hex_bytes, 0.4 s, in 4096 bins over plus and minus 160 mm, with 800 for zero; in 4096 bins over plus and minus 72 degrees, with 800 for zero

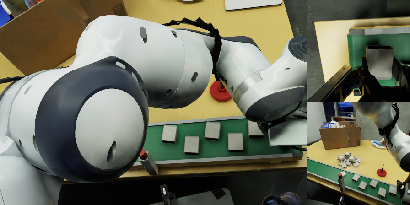R 166 799 351, -1 100 -1, -100 -1 5, 41. Camera 871, -19 84 52, 98 22 0

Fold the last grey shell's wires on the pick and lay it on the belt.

7EF801857800800800FD2
